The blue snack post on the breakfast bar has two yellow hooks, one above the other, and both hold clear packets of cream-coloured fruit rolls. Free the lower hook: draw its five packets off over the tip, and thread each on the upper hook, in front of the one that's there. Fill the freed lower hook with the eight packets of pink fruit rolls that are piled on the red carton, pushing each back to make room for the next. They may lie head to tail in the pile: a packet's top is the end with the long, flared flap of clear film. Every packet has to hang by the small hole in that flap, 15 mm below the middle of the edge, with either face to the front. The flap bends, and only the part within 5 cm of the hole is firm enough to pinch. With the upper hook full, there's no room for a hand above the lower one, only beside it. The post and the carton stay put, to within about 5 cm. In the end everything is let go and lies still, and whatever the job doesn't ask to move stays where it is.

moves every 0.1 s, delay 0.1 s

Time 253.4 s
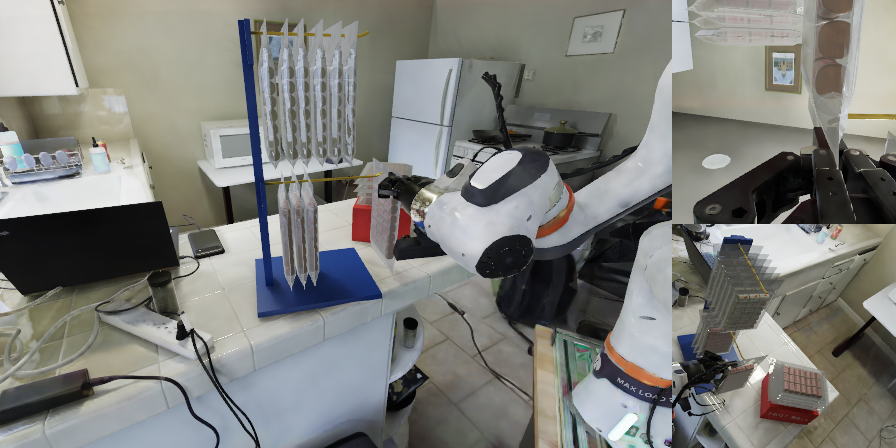C525 R529553422476500597403499476005e646493341

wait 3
R498500500
R496500499
R493500499
R491501498
R488501498
R485501497
R481502496
R479504495
R482504496
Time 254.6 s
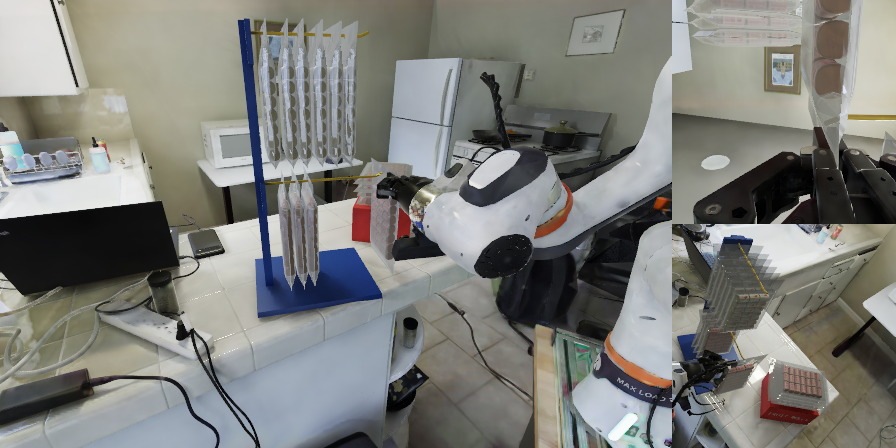C525 R527553422476501597403499476005e645492341

R483504497
R484503498
R484503498
R485503499
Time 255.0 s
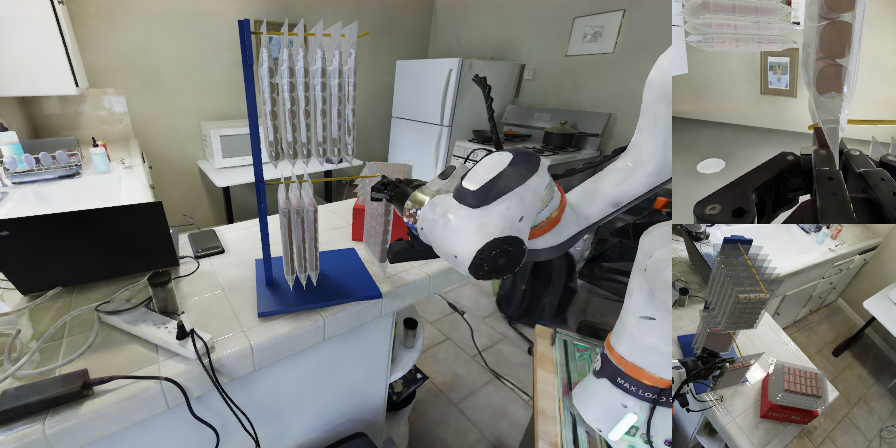C525 R524554421475502597403500475005e643492343

R485502499
R484501499
R486500499
R489500499
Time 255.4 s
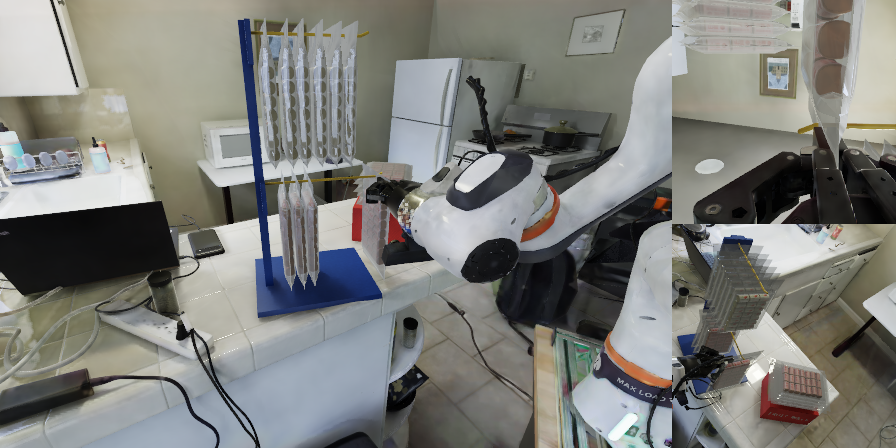C525 R522555420475502597403500475005e640492344

R491500500
R493500500
R493500500
R493500500
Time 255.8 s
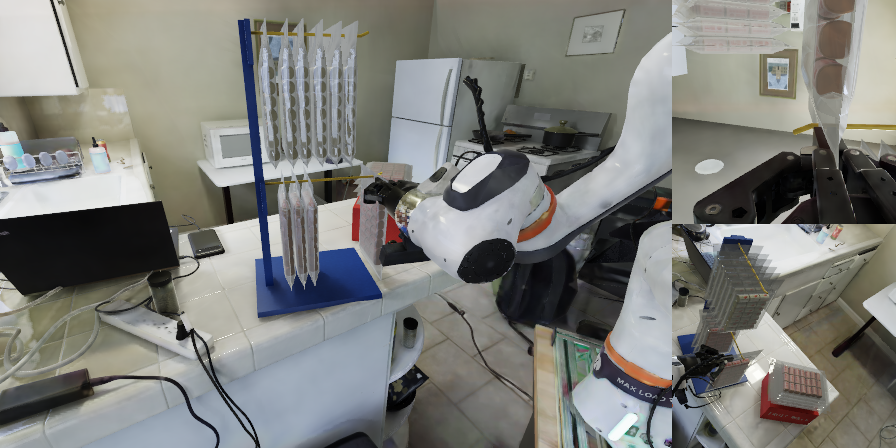C525 R521555420475502597403500475005e639491345

R493500500
R494501501
R497501501
hold
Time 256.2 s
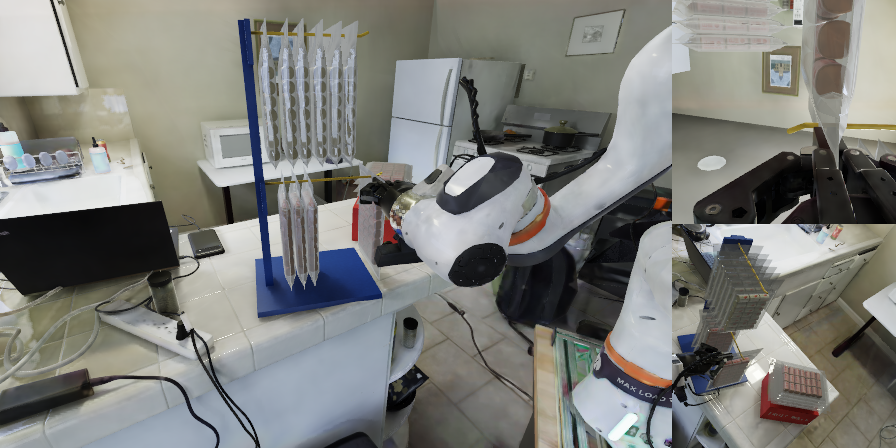C525 R520555420477501597403500477005e637491346

hold
hold
R502499499
R502499499
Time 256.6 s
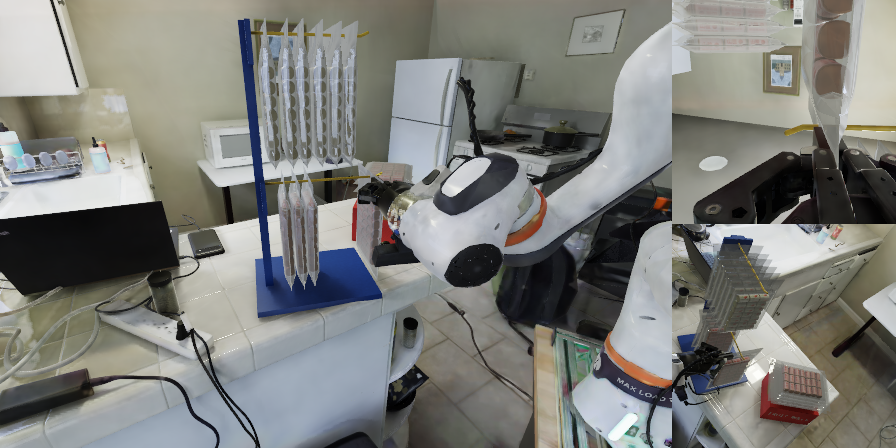C525 R519555420477500597403499477005e636491346

R502499499
R502499499
R502499499
R502499500
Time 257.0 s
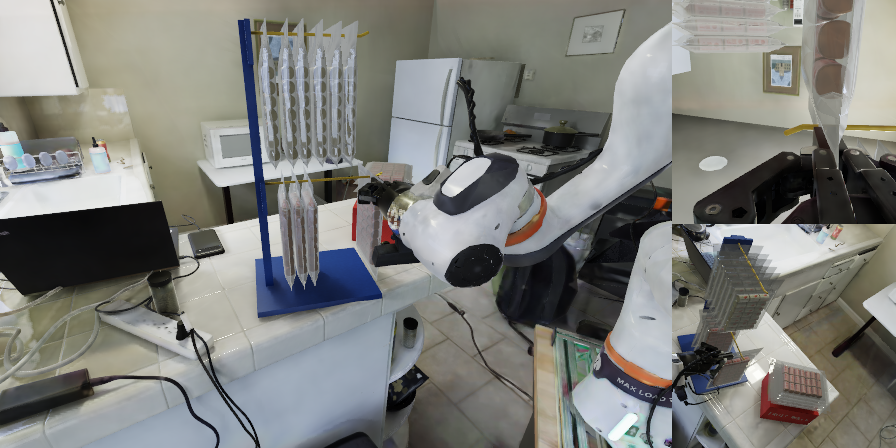C525 R519555420476500597403499476005e635491347

R502499500
R499499499
R495499498
R486499496
R476500494
R463501492
R452503491
R457505492
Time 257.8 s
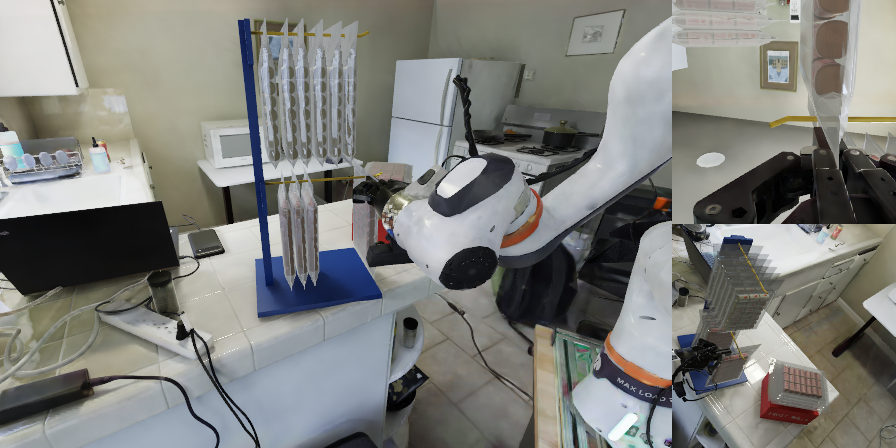C525 R514553418476498597403499476005e631491348

R453507491
R450507490
R459506493499501497495
R460507493499501496495
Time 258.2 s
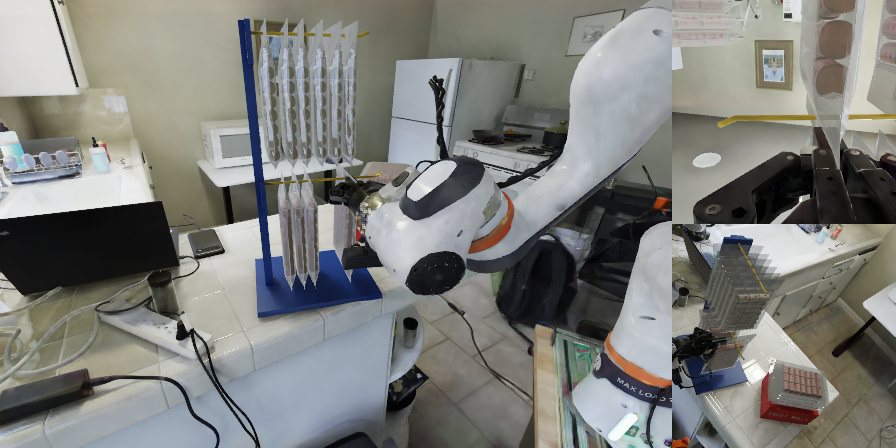C525 R502553415475498597403497475005e622492354

R462507494499501496495
R468506494500502496495
R473506495500502496495
R481506496499502496495
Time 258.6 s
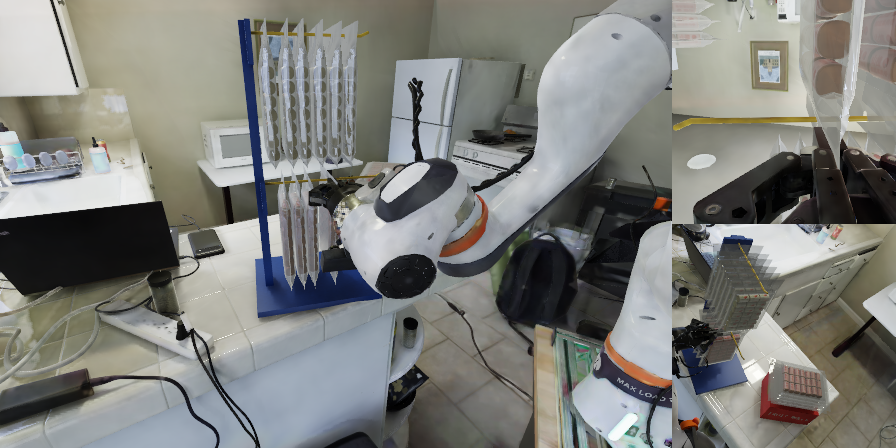C525 R495553414475499597403497475005e615493358

R487506497499501496495
R492505498500501496495
R494504498500501496495
R495504498500501496514
